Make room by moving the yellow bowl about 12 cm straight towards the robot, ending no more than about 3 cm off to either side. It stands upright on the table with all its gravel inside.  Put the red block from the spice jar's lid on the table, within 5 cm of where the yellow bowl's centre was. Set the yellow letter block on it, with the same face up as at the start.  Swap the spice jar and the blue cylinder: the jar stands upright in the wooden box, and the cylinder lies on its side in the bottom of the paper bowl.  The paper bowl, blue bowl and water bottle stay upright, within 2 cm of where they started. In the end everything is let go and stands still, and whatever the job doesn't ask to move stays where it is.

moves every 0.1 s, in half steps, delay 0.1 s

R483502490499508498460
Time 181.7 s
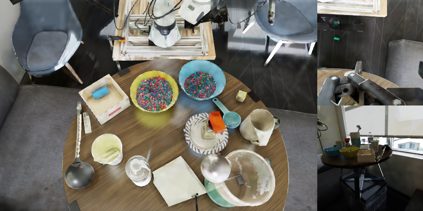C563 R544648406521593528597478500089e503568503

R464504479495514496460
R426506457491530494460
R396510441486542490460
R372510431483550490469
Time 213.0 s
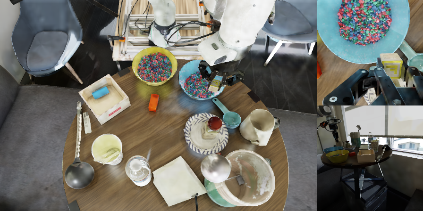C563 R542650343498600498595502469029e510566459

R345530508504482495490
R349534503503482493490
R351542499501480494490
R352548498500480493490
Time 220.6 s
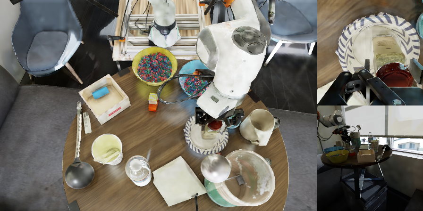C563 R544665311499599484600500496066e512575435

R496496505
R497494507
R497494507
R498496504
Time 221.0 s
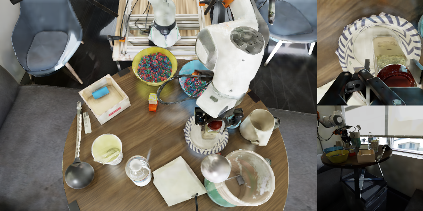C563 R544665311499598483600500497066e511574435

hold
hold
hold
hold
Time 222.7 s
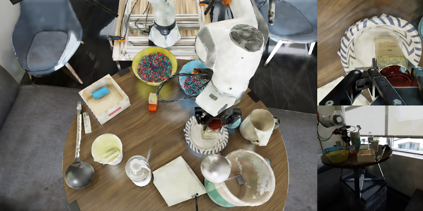C563 R543664312499598482600500497045e511574436

R502500499
R502500499
hold
R502478499
R502456499
R476422507500494500490
R445392519503488501490
R400390535503480501490
R368398548503474498490
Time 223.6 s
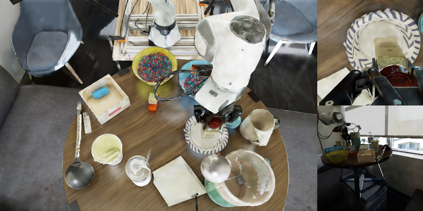C563 R540656311499598481600501501044e510573438

R346422559503468498490
R337444567504466499490
R339464573504464499490
R346472576503464498490
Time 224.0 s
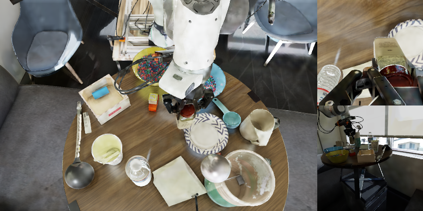C563 R517645315502598482598501517044e506569447

R350478575503462498490
R350480575501462497490
R351484572501462497490
R352486571501462497490
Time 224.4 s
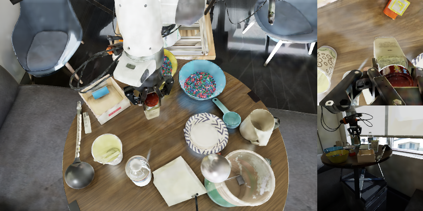C563 R491643323505599484593502536044e502567453

R354490570502462496490
R356492566502462496490
R375500558501466494490
R394504547499470496490
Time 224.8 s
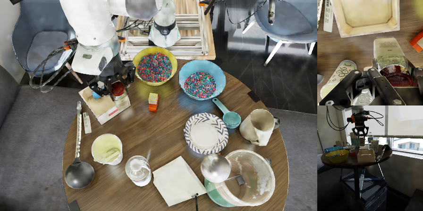C563 R469643330507599485586502551044e499567455

R430510532499478496490
R456516521501484494490
R482516510501490494490
R495514506501494494490
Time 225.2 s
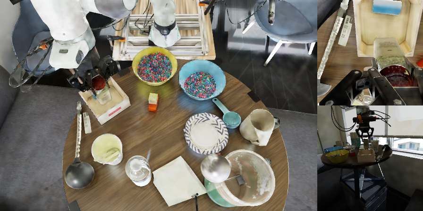C563 R453645336509599486579502562044e496567455

R501506504
R502500503
R502494503
R502492503
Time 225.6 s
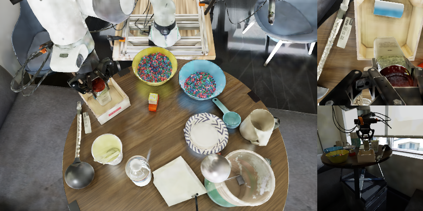C563 R453648336509599487577501563044e495567454

R502492503
R502492503
R501492504
R501494504
R502494506
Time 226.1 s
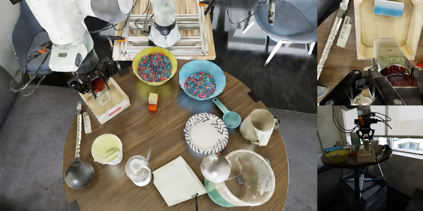C563 R453647336511599487577500563044e495567454

R503494505
R505494504
R504494502
R503496501
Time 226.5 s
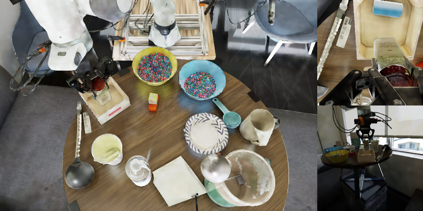C563 R453647337511598487577500563044e495567454

hold
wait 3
R501522502
R505544504
R505572504
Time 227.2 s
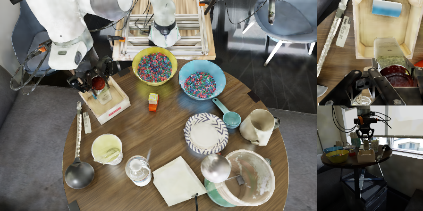C563 R453647337512598487577499564044e495567455

R503592501
R499590496
R497578492
R496556491
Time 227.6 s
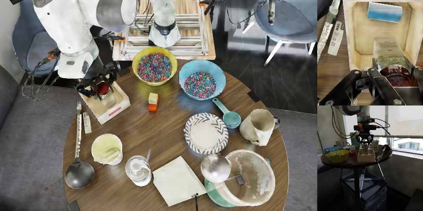C563 R455658339512599488577498563044e495567454

R496538491
R496522491
R496514491
R496512491
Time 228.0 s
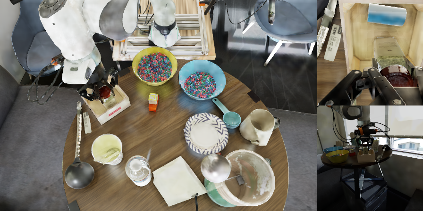C563 R454662339512599489577498563044e495568452

R496510491
R498510494
R499508496
R499504498
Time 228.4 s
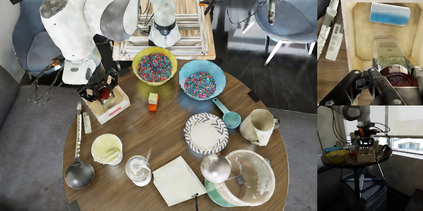C563 R454663338511598487577499563044e495568452

R499504498
R500504500
hold
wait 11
R500504500500500500532
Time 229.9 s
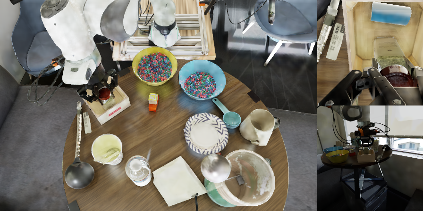C563 R454663337511598486577500563044e495568452

R500504500500500500532
R498504501500500500532
R498500501500500500524
R487492516505502504514
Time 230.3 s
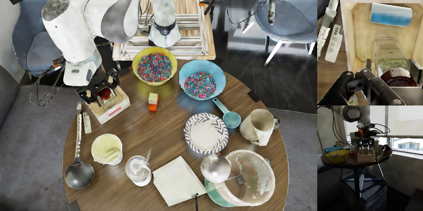C563 R454665338511599487577500563066e495568452

R476488532508504509505
R457490554515506514500
R447492574521508517500
R452490575522508514500
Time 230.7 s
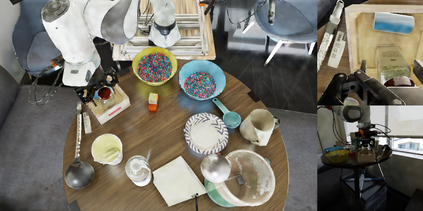C563 R450666340507599490577501563076e495568452

R465486568518508512500
R476484553514508510500
R485482545510508508500
R492482537509508506500
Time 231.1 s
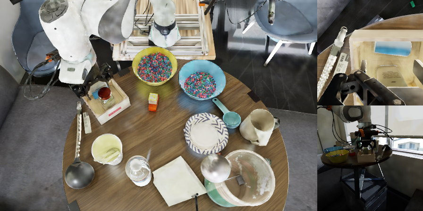C563 R445667346503600496578500563076e494568452

R496482532508508504500
R496482529507506503500
R497482527505506504500
R495482525505506504500
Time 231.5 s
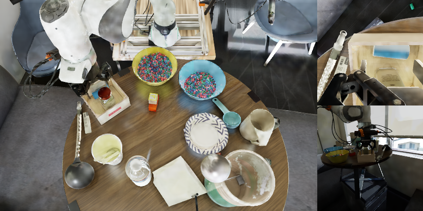C563 R444667348502600498578500562076e494568453

R495482525505506504500
R498482521504506502500
R500488514
R500494507
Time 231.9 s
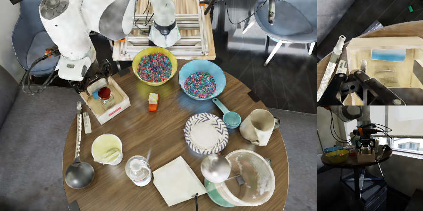C563 R444665350500600500580500560076e495567455

hold
R500504500
R501504497
R499504496
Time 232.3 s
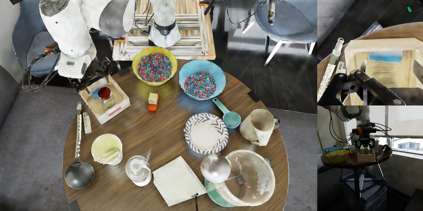C563 R444664351500600500580500560076e495567456

R499502496
R499502496
R499502496
R499502496
R499502496
R499502496
R499502496
R499502496
R499502496
R499500496
R498500494
R498500494
R498498494
R498496494500504500500
R499496491500508500500
R499496491500512500500
R500496493500514500500
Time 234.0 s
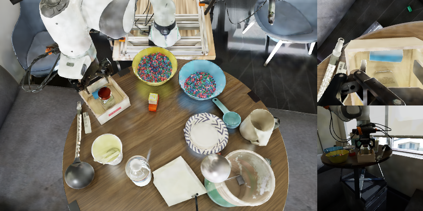C563 R444665351500600500581500558076e495567455

R501510494500510500500
R501524497
R501536497
R500546500
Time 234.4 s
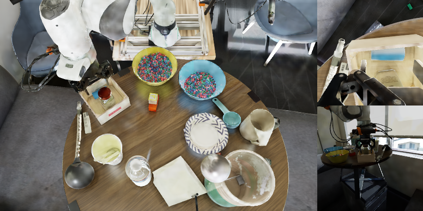C563 R444666349500600500584500555076e495567454

R502548503
R505546507
R506536508
R506528508
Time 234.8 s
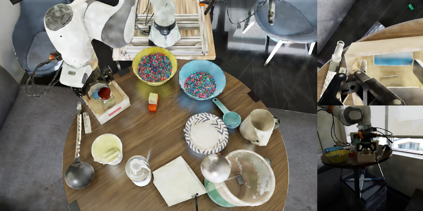C563 R443672349499600501584500554076e494568451

R506516508
R507508507
R507504507
R507504507
